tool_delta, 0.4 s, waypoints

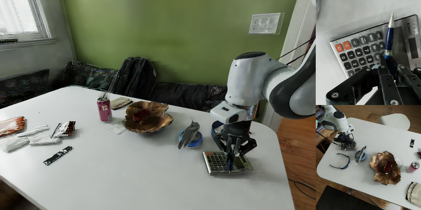R 243 414 428, 2 100 -1, 94 -2 -35, 11. Camera 453, -1 44 90, 100 2 0

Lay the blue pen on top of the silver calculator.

R498476503503501499489
